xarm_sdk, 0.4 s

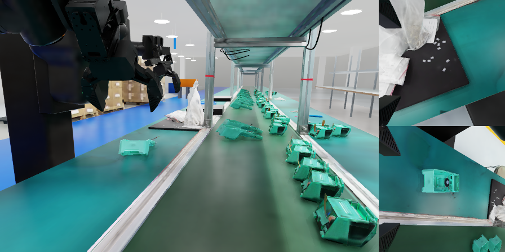R 290 -293 160, -14 63 -77, 98 21 -1, 108. L 173 400 141, 27 -5 -96, -89 37 -27, 108. Camera 560 -832 238, -22 96 -18, 97 23 0
right.set_servo_cartesian([290.1, -293.1, 160.4, -179.6, -39.8, 101.7])
right.set_gripper_position(850)
left.set_servo_cartesian([172.9, 400.0, 140.6, -164.2, 3.0, -111.8])
left.set_gripper_position(850)

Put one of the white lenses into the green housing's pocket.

right.set_servo_cartesian([290.0, -293.1, 160.4, -179.6, -39.8, 101.6])
left.set_servo_cartesian([201.4, 328.0, 108.9, -166.1, 12.7, -157.4])
